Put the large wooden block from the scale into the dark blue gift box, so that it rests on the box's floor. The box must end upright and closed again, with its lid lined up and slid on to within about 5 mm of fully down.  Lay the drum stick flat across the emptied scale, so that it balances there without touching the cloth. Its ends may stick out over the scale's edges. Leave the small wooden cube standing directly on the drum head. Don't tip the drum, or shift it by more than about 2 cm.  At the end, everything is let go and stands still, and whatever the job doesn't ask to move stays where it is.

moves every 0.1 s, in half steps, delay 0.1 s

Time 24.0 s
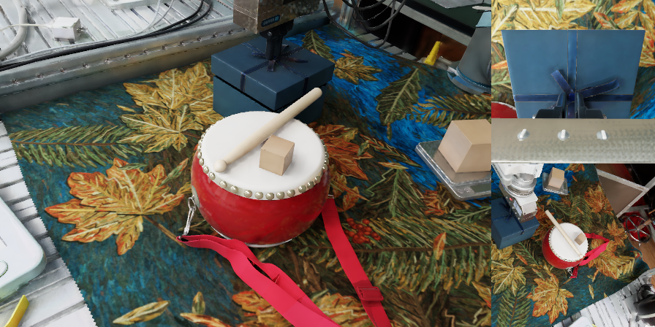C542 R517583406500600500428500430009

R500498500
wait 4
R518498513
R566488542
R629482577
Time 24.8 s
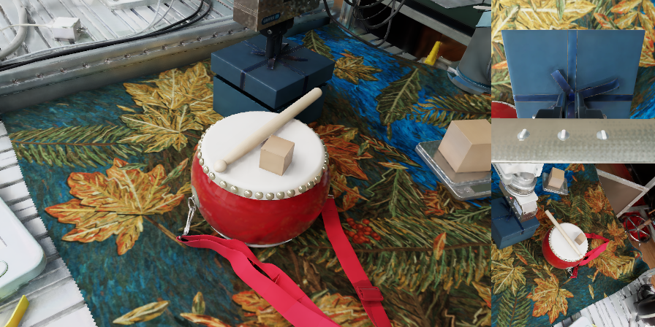C542 R518582407500600500428500430009

R692486602
R731498607
R689506581
R680520563
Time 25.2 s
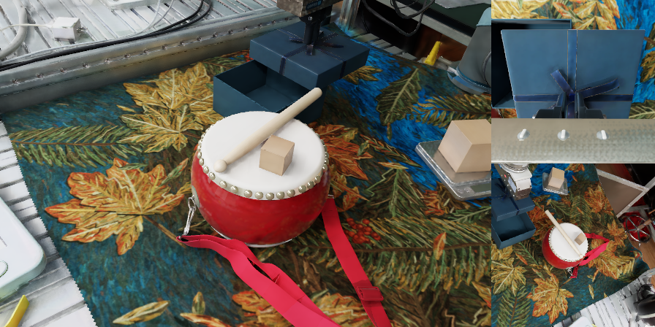C542 R537580417500600500429500430009

R639526542
R599522529
R562516517
R533510510
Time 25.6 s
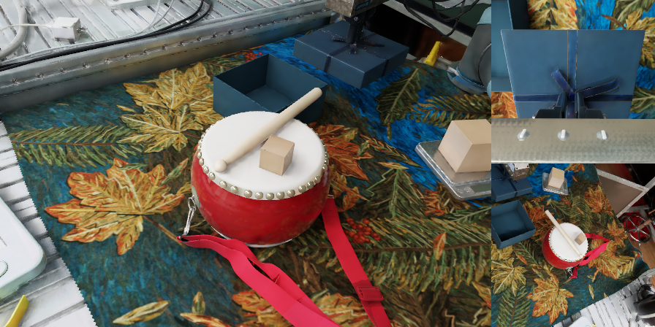C542 R555582423500600500429500430009

R515506505
R508504503
R504502503
hold
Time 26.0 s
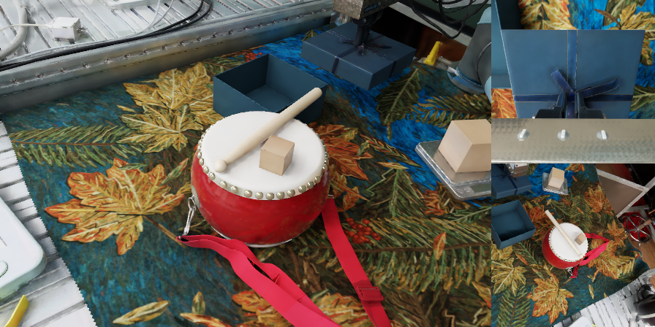C542 R558583424500600500428500430009

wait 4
R500512498
R500524498
R498536498
R498538500
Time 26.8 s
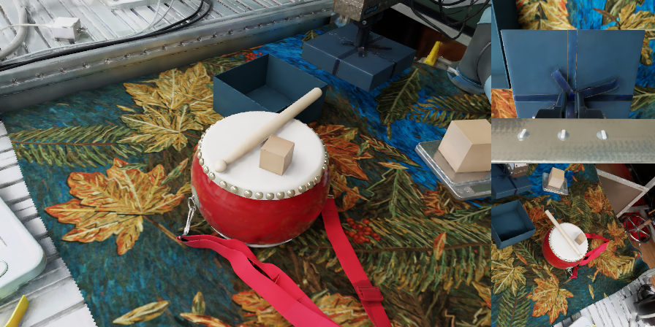C542 R558584424500600500428500430009

R498542500
R498542500
R500542500
R500540500
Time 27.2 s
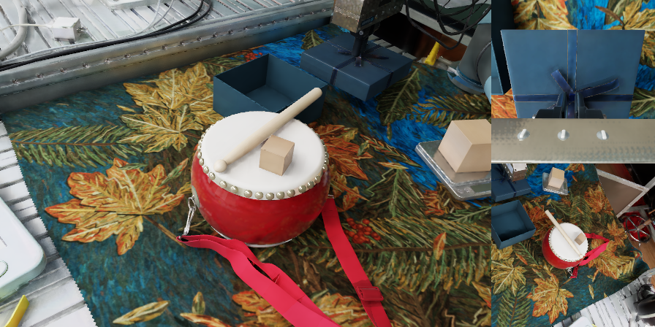C542 R558589424500600500428500430009

R500538500
R498534500
R498530500
R498528500
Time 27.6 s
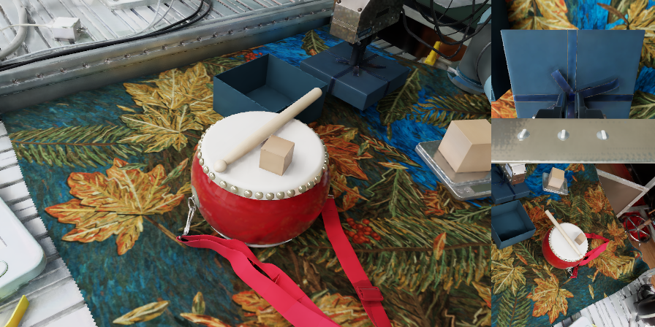C542 R558594424500600500428500430009

R498526500
R500520500
R500518500
R500516500
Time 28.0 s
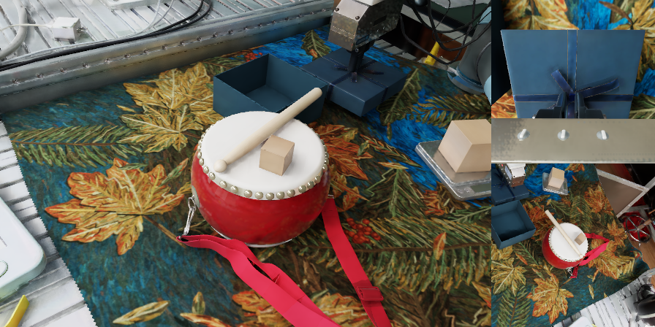C542 R558597424500600500428500430009

R498516500
R498516500
R498514500
R498514500
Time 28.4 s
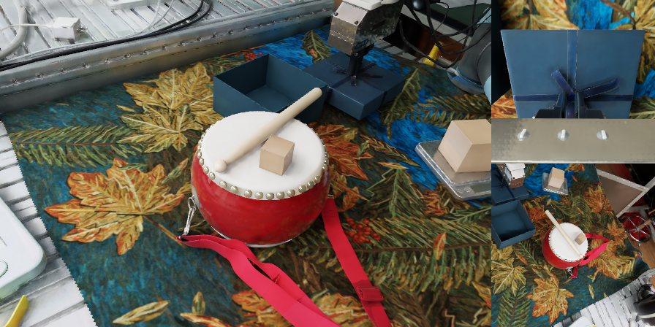C542 R558599424500600500428500430009

R500512500
R500512500
R500510500
R498510500
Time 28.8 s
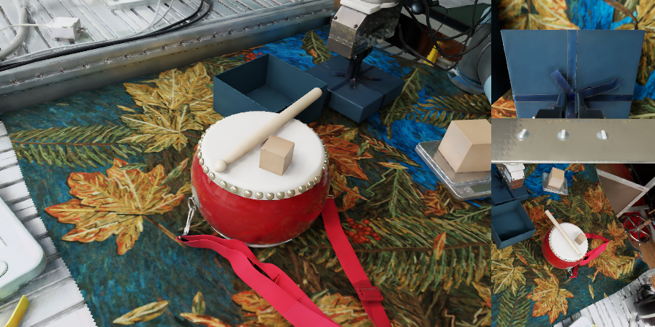C542 R558600424500600500428500430009

R498508500
R498508500
R498508500
R500508500
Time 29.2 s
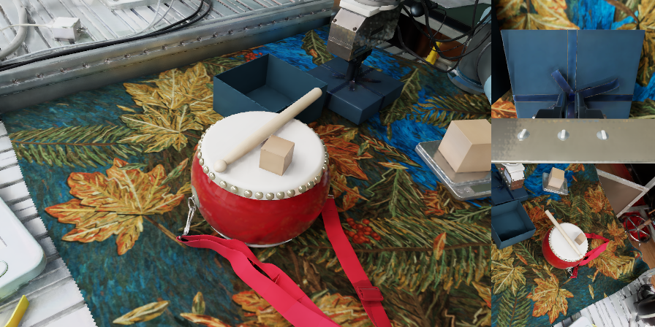C542 R558601424500600500428500430009

R500510500
R500510500
R500510500
R498508500
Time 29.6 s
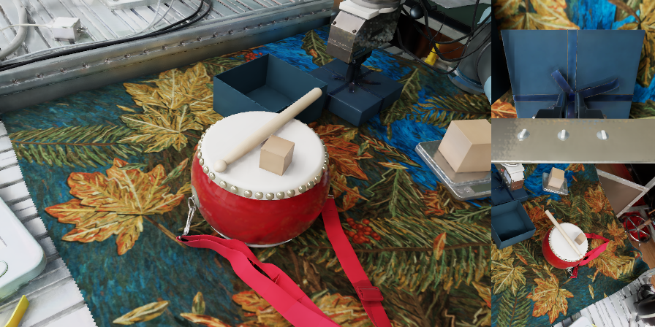C542 R558602424500600500428500430009

R498504500
hold
hold
hold
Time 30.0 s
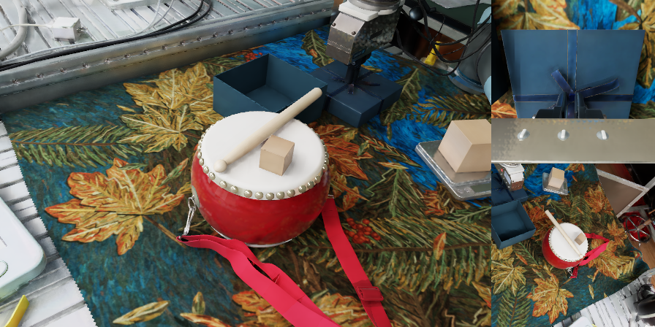C542 R558603424500600500428500430009

R500500500500500500525
R500500500500500500525
R500490500500500500521
R500480500
R500470500
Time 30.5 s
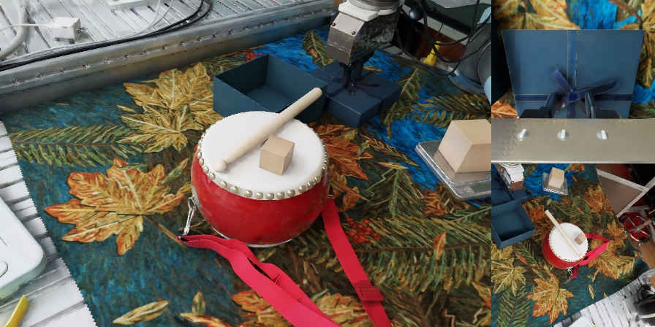C542 R558603424500600500428500430033

R500462500
R500468500
R500478500
R500486500
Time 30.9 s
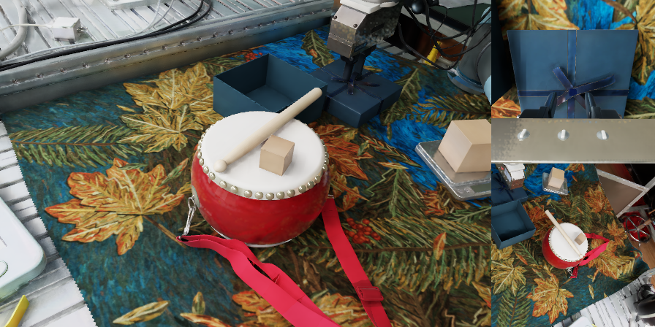C542 R558599424500600500428500430033

R500492500
R500494500
R500496500
hold
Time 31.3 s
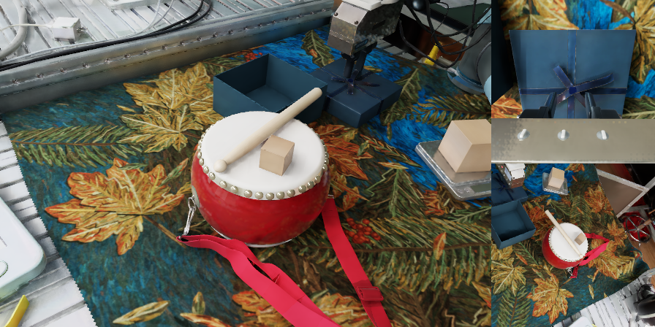C542 R558598424500600500428500430033

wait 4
R501498492500496500500
R506494466500486500500
R518488432500472500500
R533480390500454500500
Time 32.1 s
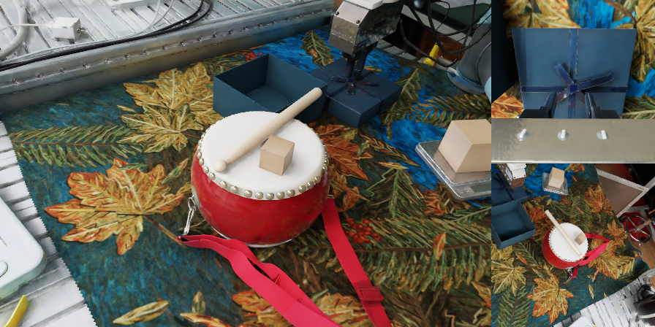C542 R558598423500600500430500429033

R556472353500436500500
R580466327500422500500
R607462313500410500500
R632460312500404500500
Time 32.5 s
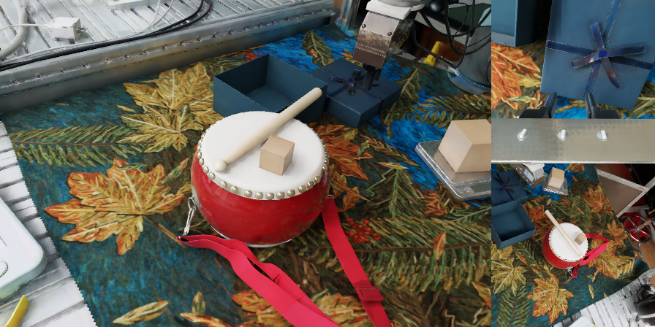C542 R564595407500600500449500414033

R652460325500402500500
R661460345500406500500
R658464373500416500500
R641470402500428500500
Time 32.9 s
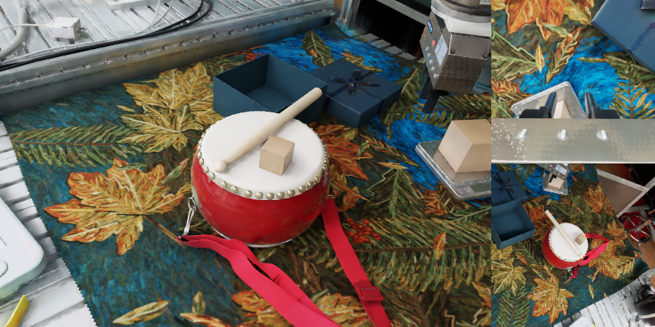C542 R581590385500600500487500401033

R609478431500446500500
R572486458500464500500
R543492477500480500500
R522496488500490500500
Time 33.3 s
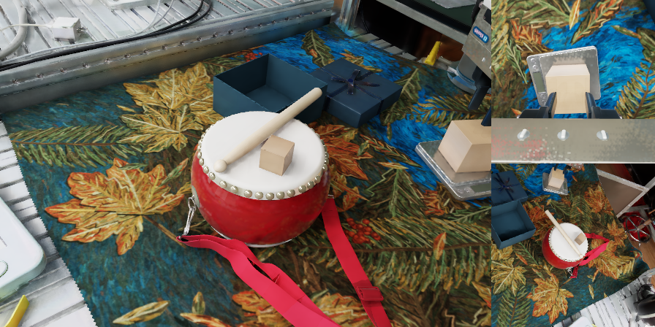C542 R595587376500600500512500401033

R511498496
R507500497
hold
hold
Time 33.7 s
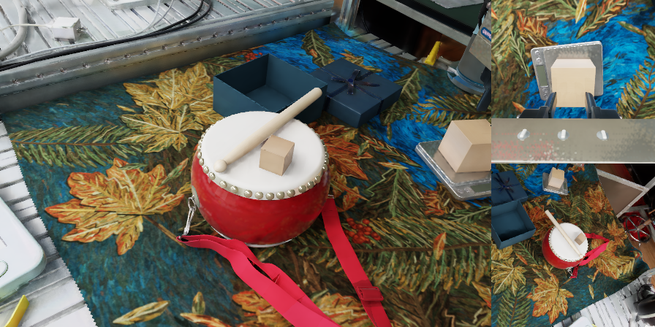C542 R597586375500600500515500401033

hold
hold
hold
R498510502500500500540
R498518502500500500540
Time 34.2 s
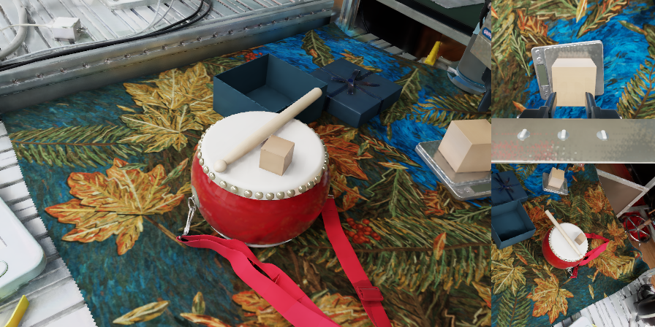C542 R597586375500600500515500401039

R498526502500500500540
R498530502500500500522
R498530502500500500511
R500530500
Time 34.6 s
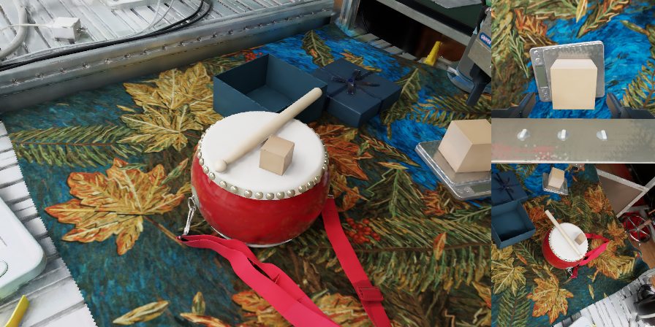C542 R597589375500600500515500401086

R500526500
R500524500
R500522500
R500520500
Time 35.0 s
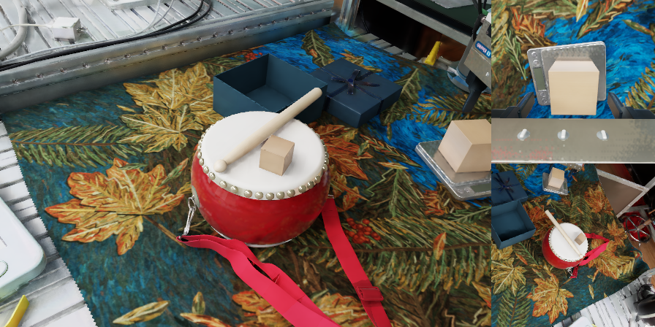C542 R597592375500600500515500401087

R500518502
R500518502
R500516502
R498514500
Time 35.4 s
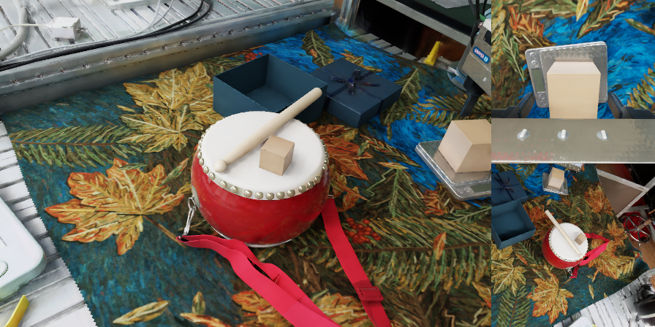C542 R597594375500600500515500401087

R498514500
R498512500
R498512500
R500510502
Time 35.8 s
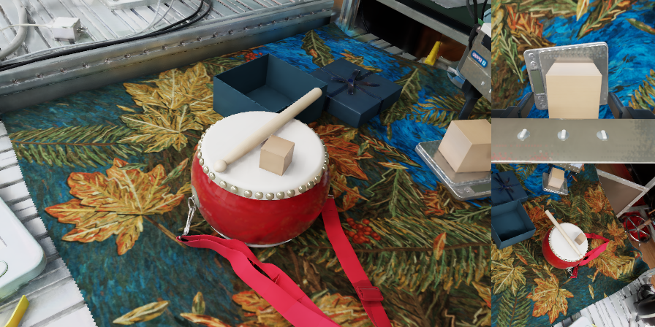C542 R597595375500600500515500401087

R500510502
R500510502
R498510502
R498510500
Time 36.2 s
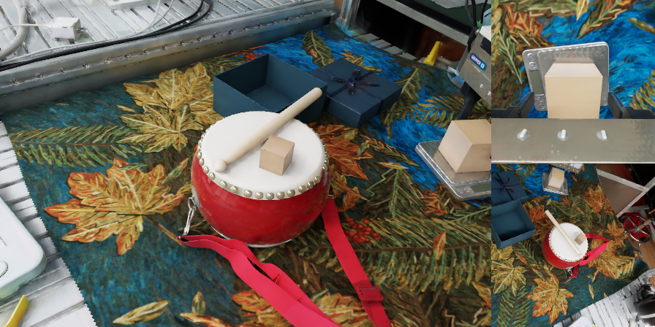C542 R597597375500600500515500401087

R498510500
R500510500
R500510500
R500510502
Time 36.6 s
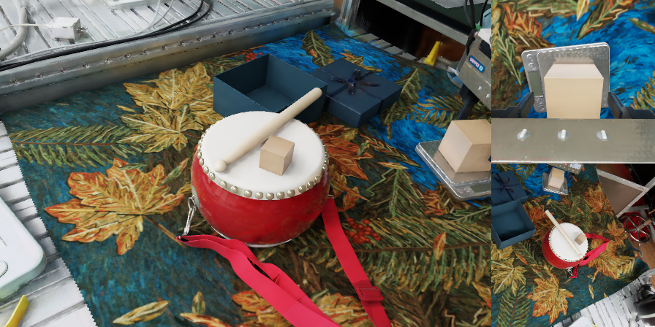C542 R597598375500600500515500401087

R500508502
R500506502
R500504500
R498502500
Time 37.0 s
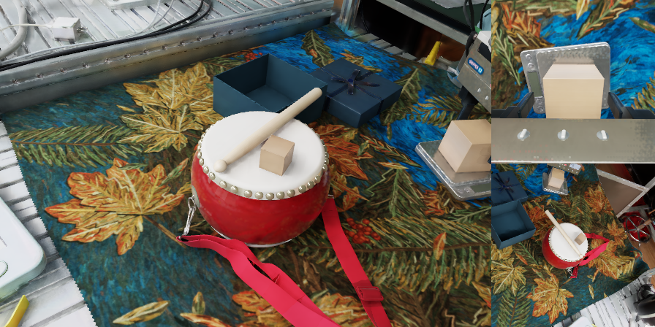C542 R597598375500600500515500401087

hold
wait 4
R500500500500500500460
R500498500500500500460
R500498500500500500470
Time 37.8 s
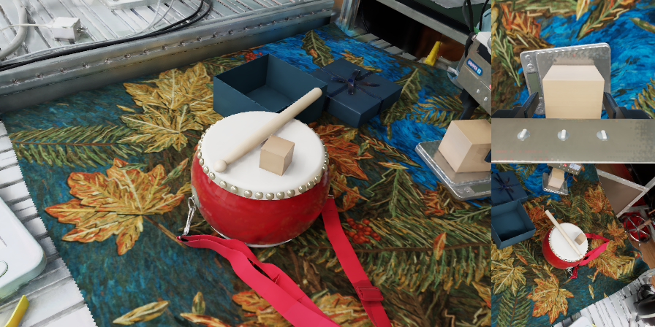C542 R597599375500600500515500401068

R500500500500500500487
R500500500500500500487
R500500500500500500487
R500488500
R500476500
R500474500
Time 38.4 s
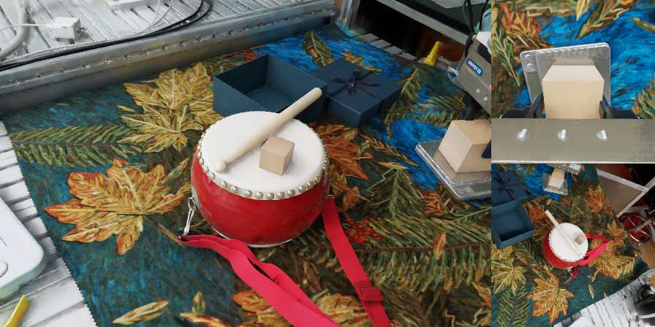C542 R597598375500600500515500401059

R500466500
R500462500
R500468500
R500476500
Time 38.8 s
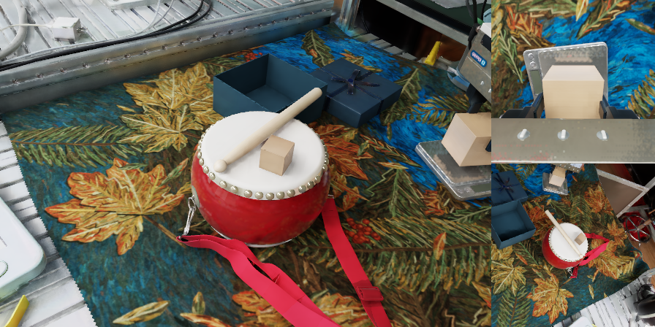C542 R597595375500600500515500401059

R500486500
R500492500
hold
hold
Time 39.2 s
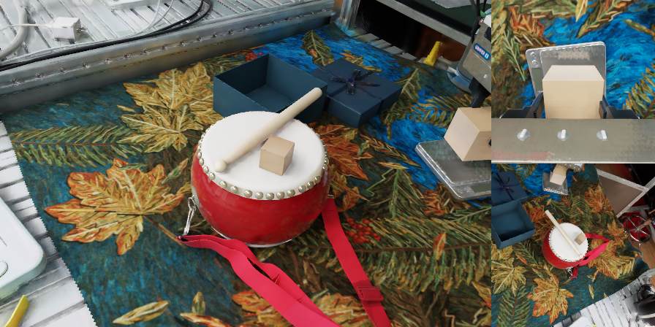C542 R597592375500600500515500401059

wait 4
R484494499500506500490
R438478497500522500490
R368454502500546500490
R288430518500572500490
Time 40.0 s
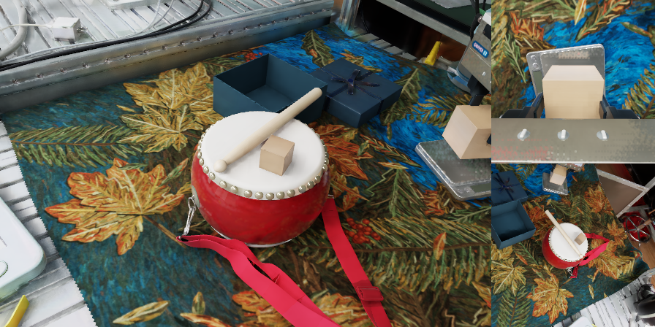C542 R594591375500600500512500401059

R214416548500596500490
R258432550500582500490
R225434589500592500490
R298456575500568498490
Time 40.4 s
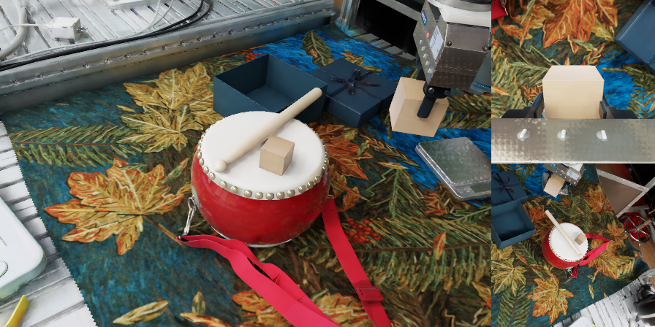C542 R566582378500600500479500402059

R270458613500578498490
R258462643500582498490
R306472623500566500490
R319478633500564500490
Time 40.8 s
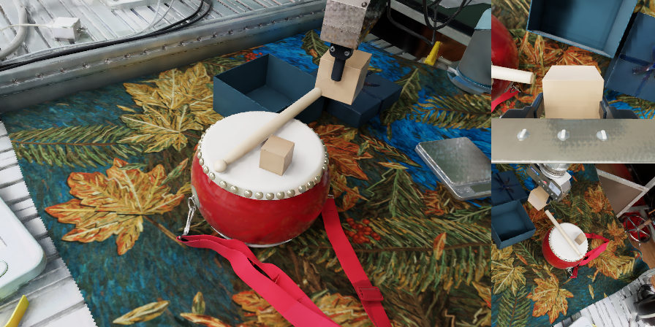C542 R538576390500600500449500414059

R361488614500550500490
R403492583500534500490
R440496555500522500490
R466500531500512500490
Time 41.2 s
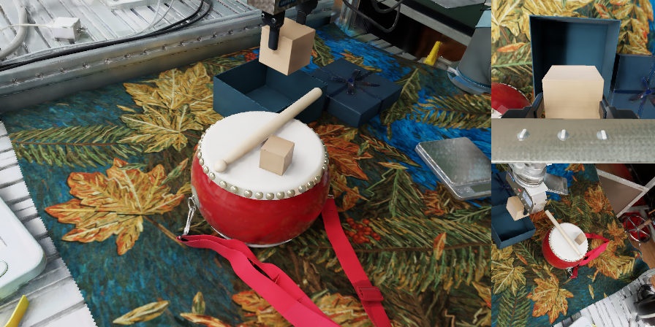C542 R520574403500600500431500428059

R483500515
R493502507
R495500503
hold
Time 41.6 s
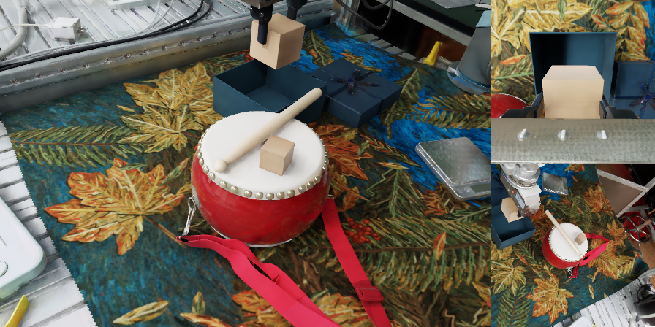C542 R517574406500600500428500430059

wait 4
R502512498
R502524498
R502536498
R502538498
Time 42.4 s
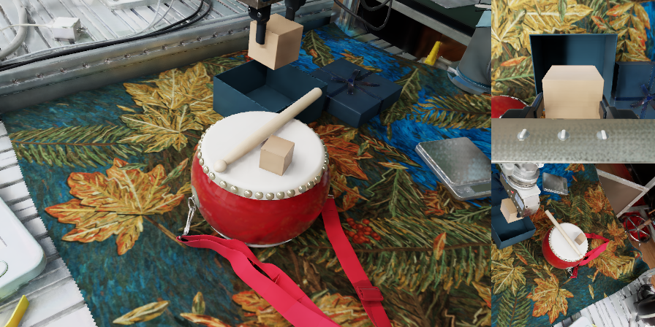C542 R517575406500600500428500431059

R502542498
R502544498
R502546498
R502548498
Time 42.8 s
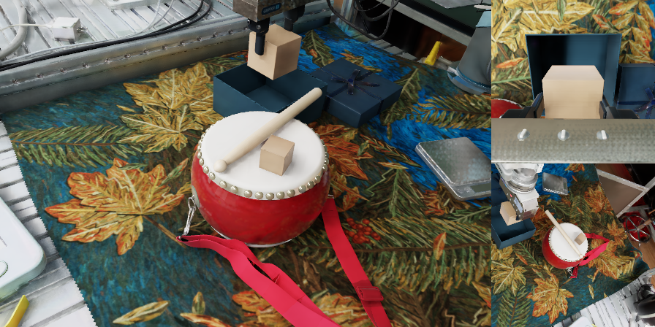C542 R517580406500600500428500431059

R502550498
R502552500
R502540500
R502540500
